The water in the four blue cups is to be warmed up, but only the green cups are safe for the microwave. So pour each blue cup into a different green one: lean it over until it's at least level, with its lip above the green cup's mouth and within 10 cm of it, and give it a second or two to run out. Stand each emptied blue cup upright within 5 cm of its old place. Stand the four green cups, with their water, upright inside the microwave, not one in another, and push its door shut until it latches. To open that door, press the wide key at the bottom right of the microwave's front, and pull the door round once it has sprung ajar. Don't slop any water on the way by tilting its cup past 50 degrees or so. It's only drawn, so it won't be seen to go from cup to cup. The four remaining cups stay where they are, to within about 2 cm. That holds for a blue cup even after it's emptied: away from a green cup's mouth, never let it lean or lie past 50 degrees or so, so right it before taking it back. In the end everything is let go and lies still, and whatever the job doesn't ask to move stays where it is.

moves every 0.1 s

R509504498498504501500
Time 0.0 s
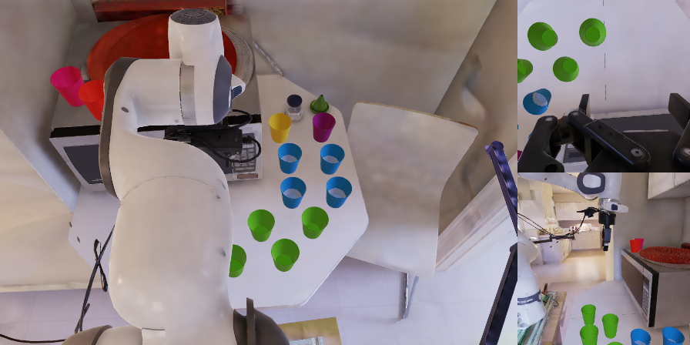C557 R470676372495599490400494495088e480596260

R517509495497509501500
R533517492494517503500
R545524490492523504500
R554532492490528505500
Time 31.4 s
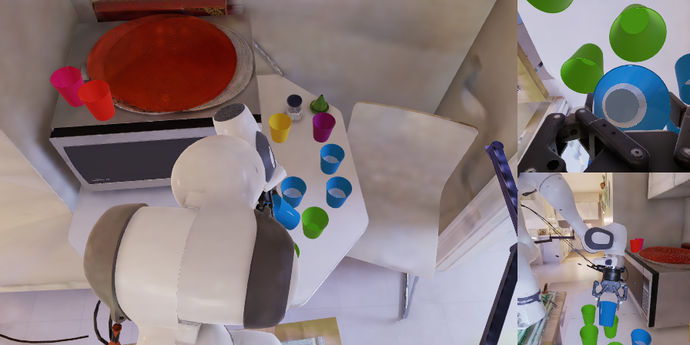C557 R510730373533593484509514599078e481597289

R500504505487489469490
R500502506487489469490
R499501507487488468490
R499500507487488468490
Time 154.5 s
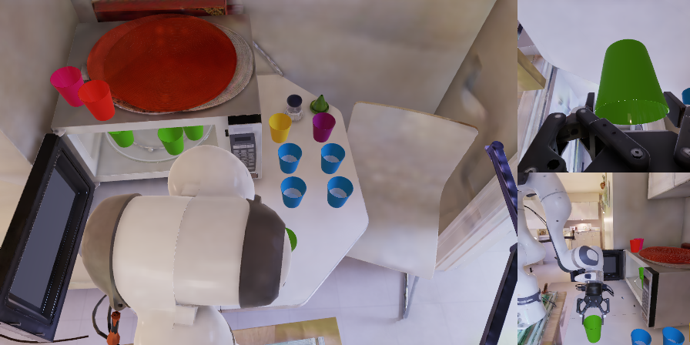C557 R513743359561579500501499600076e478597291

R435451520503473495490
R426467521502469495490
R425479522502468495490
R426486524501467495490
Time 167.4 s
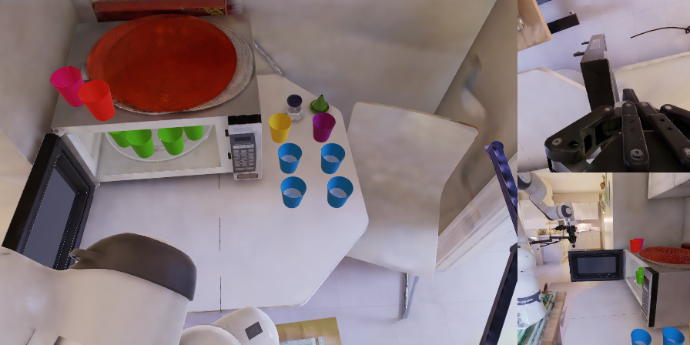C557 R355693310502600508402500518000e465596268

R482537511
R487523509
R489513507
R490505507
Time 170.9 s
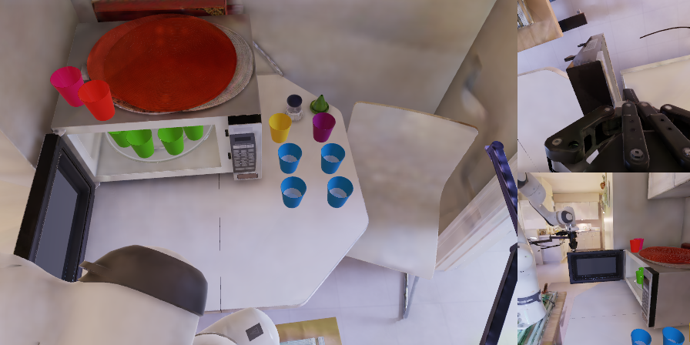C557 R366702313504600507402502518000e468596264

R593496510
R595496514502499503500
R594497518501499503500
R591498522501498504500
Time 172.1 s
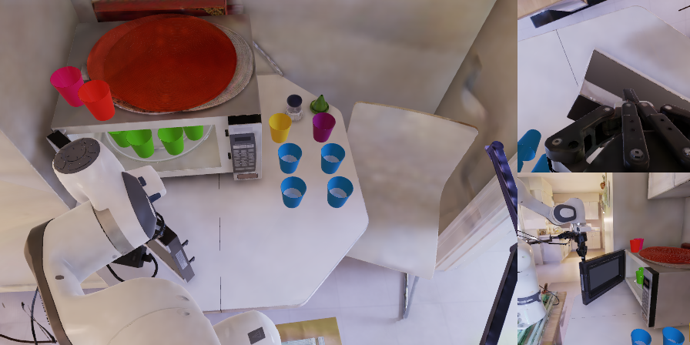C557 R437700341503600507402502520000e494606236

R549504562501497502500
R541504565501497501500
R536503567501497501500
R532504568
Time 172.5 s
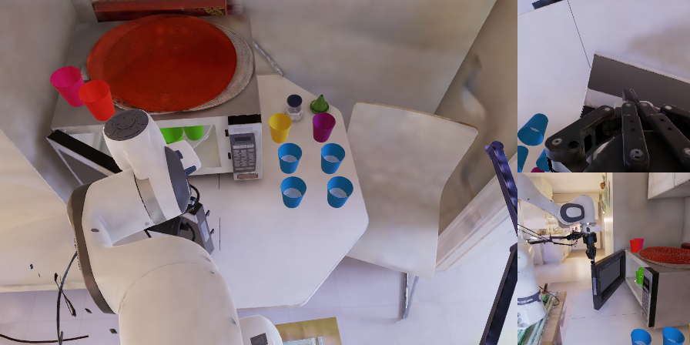C557 R451700356502600508402500520000e491602243

R529504568
R526504566
R523504565
R520504563
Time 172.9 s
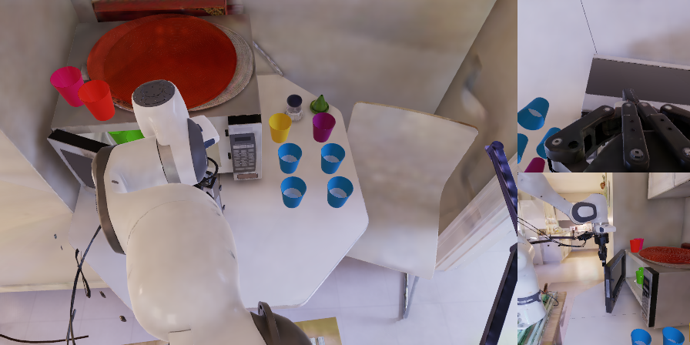C557 R458700372501600508402500520000e486597257

R518504561501497499500
R516504558501497499500
R514504556501497500500
R513504554502497500500
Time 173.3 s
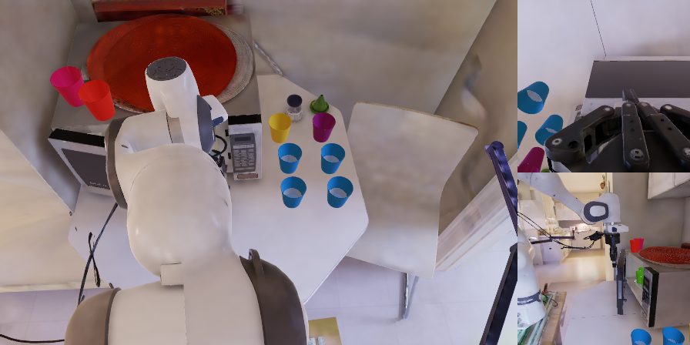C557 R463700387503600507402501519000e482595271

R511504553502498501500
R509504550502498501500
R507503548502498502500
R504503544502498502500
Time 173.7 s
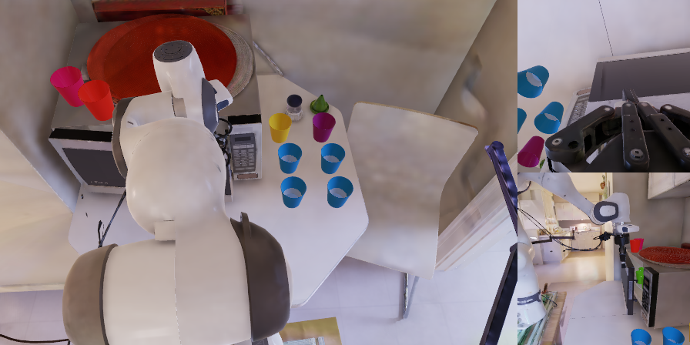C557 R465700397504600507402503519000e479595280

R503503540502498503500
R502503537501498503500
R502503534501498503500
R502503533501498502500
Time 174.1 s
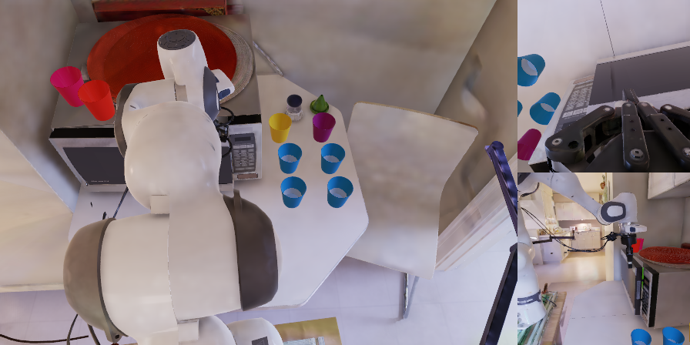C557 R466700406504600507402502519000e477596288

R502502531501498502500
R501502530501498503500
R500502529501498503500
R500501529501498503500
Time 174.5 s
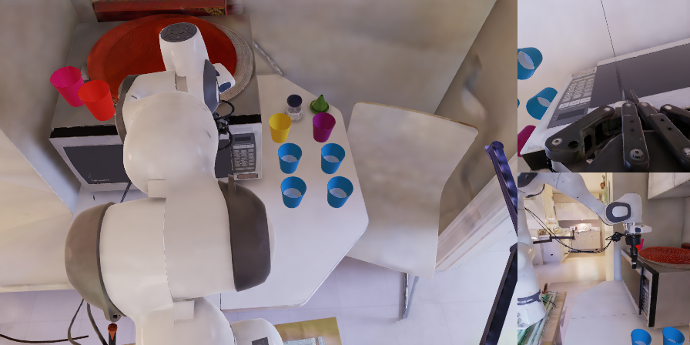C557 R466701411504600506402503519000e475597294

R500500533502498502500
R500499537503498502500
R499500540504498502500
R499500539505498503500
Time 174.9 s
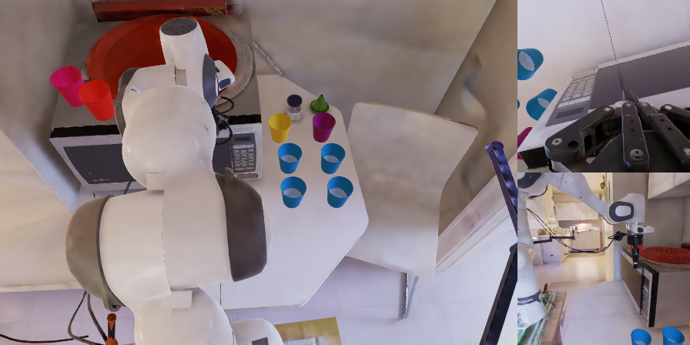C557 R466701413504600503402503519000e474598296

R499500537505498503500
R500500533506498503500
R500499530506498503500
R500499530506498503500
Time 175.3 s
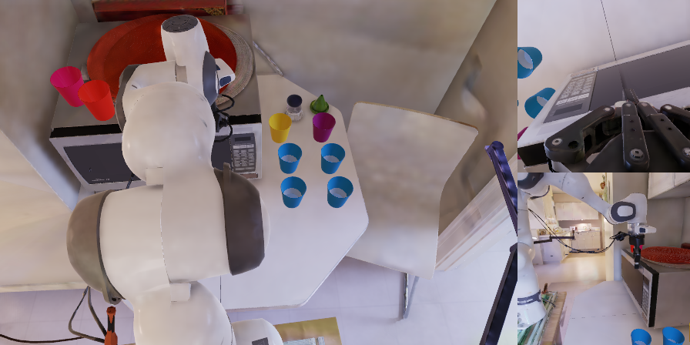C557 R466701414504600503402503519000e474599298

R500498530506498502500
R500498530506498502500
R500498530506498502500
R500498519506498502500
R501498508507498502500
R503497489507498502540
R505495469506498502540
R507484450506498502540
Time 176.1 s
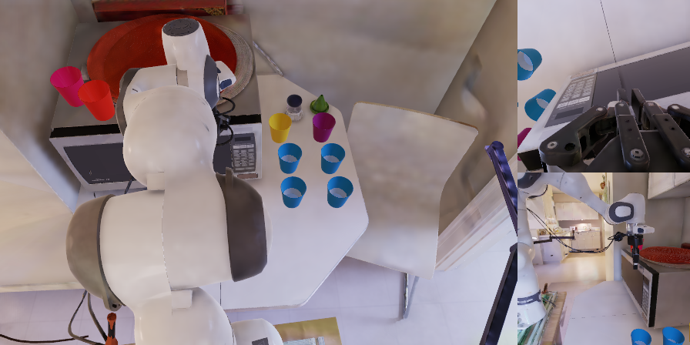C557 R466702412503600504402502519012e475598296

R508472435505498502540
R507464436505499502540
R507462439505499501540
R506469450504499500540
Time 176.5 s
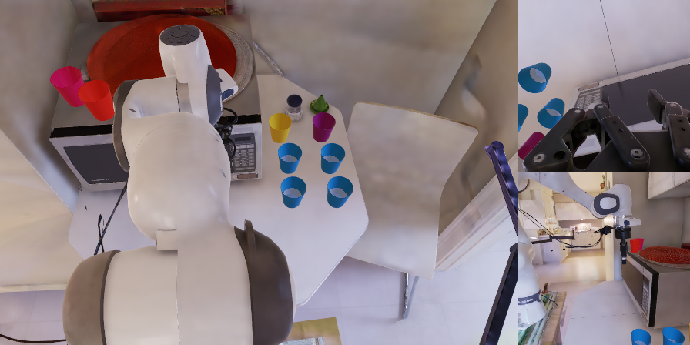C557 R467693397502600506402501518048e480595278

R506477461503500500539
R505489474502500500530
R505497485501500500521
R504502492501500499512
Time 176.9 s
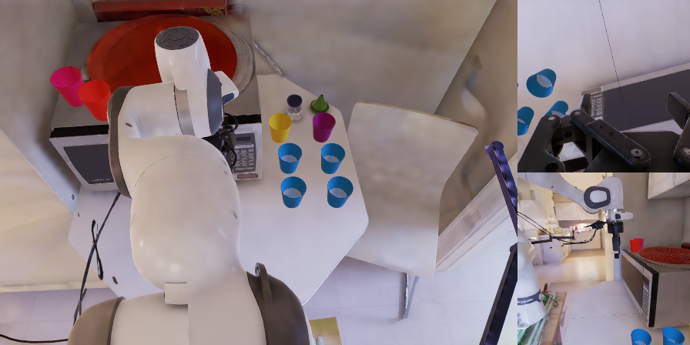C557 R468686389501600508402499518085e483595267

R504504495
R504504496
R504503497
R504501498
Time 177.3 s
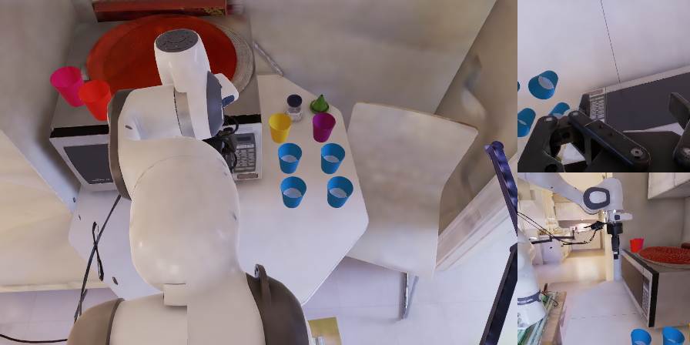C557 R468687388502600507402500518087e483595267

R502500499
hold
hold
R499500502
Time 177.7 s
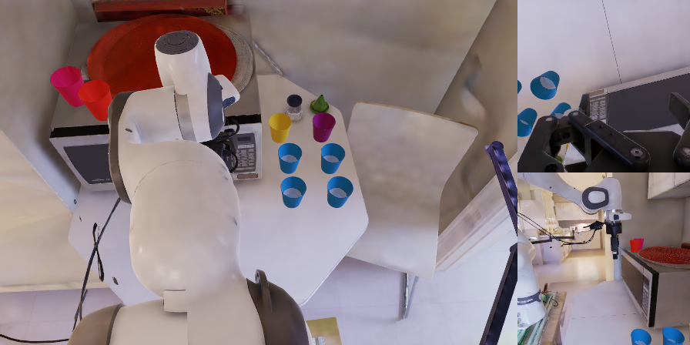C557 R469687387502600508402501518087e483595265

R499500503
R500501503
R500501502
hold
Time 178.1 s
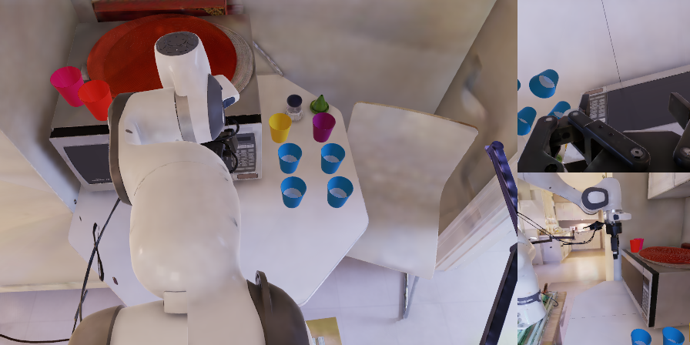C557 R469687387502600509402500518087e483595265

hold
hold
hold
hold
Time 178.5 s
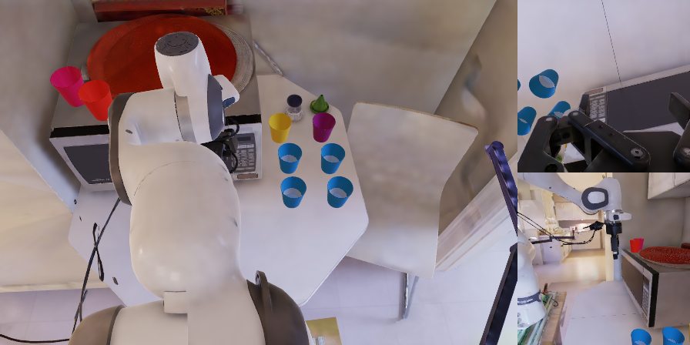C557 R469687387502600509402500518087e483595265

hold
hold
hold
hold
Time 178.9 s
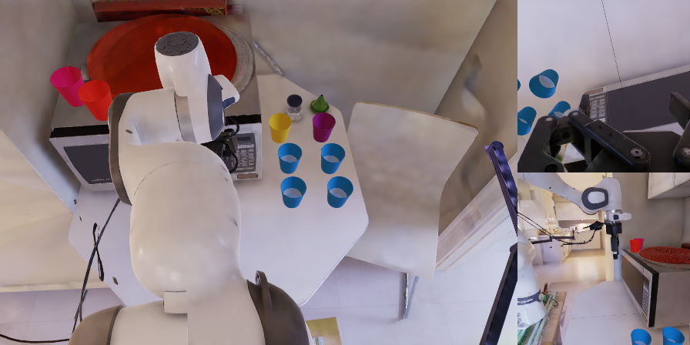C557 R469687387502600509402500518087e483595265

hold
hold
hold
hold
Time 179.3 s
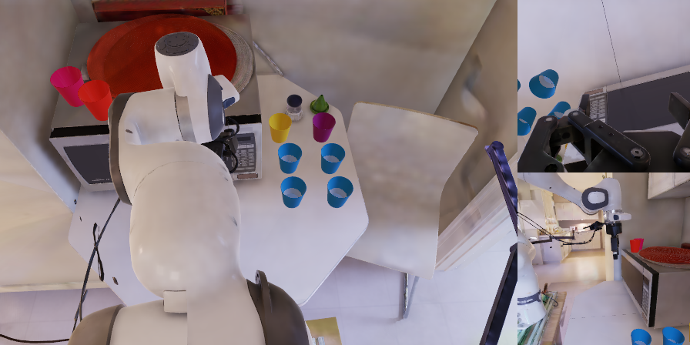C557 R469687387502600509402500518087e483595265

done
